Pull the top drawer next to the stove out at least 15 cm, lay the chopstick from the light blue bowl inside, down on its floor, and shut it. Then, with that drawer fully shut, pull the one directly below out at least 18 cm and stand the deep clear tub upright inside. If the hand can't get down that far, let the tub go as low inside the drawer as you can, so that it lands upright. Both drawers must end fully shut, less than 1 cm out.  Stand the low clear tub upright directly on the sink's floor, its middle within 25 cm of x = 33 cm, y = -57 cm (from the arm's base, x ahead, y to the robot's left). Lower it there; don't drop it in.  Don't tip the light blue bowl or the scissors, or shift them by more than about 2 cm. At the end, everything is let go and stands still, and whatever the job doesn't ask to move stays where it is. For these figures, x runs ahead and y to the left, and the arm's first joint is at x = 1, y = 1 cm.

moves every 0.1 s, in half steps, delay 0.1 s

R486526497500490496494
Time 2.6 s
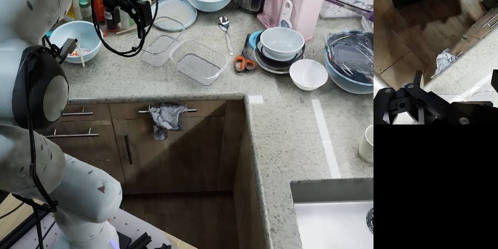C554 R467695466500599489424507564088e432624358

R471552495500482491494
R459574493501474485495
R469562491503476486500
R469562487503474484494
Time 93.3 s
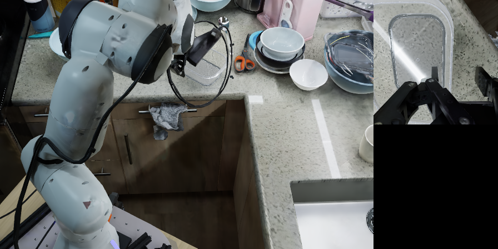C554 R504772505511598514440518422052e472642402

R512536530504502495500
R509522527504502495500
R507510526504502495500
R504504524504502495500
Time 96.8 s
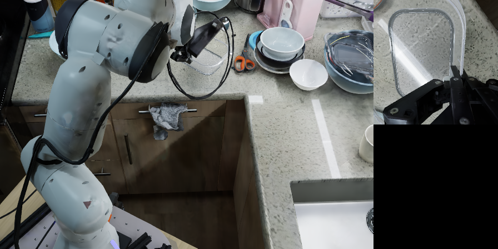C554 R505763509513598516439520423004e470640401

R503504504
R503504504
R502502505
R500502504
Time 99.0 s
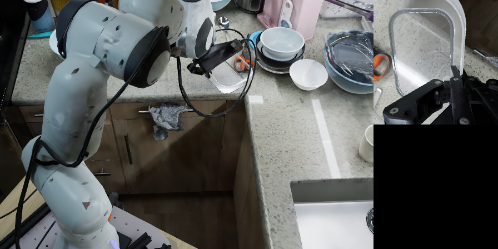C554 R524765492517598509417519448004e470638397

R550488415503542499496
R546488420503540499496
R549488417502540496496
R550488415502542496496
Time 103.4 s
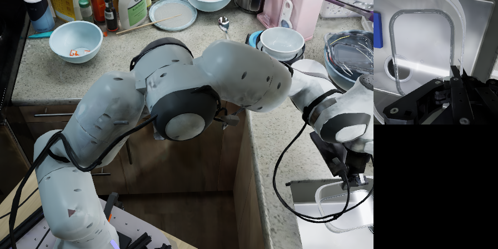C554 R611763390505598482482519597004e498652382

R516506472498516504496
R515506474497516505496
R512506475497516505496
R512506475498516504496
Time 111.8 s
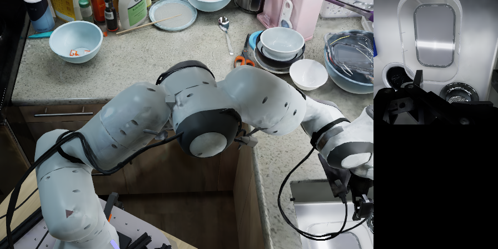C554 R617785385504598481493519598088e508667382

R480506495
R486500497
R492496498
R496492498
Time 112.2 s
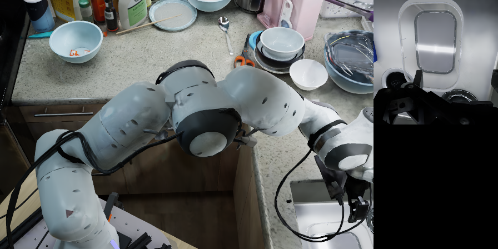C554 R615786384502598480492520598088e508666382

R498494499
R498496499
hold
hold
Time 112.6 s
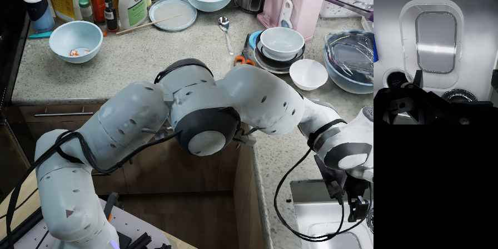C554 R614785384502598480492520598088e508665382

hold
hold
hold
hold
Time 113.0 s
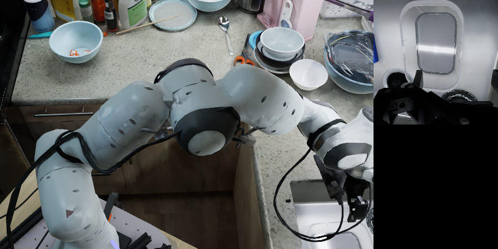C554 R614785384502598480492520598088e508665382

hold
hold
hold
hold
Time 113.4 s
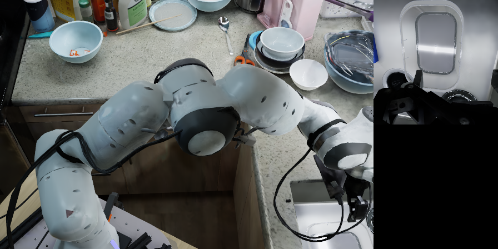C554 R614785384502598480492520598088e508665382

hold
hold
hold
hold
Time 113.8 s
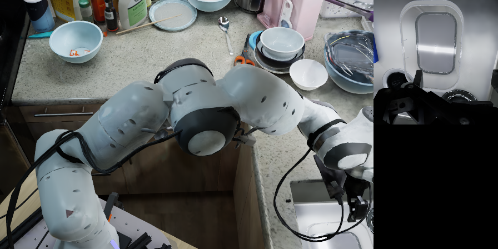C554 R614785384502598480492520598088e508665382

done
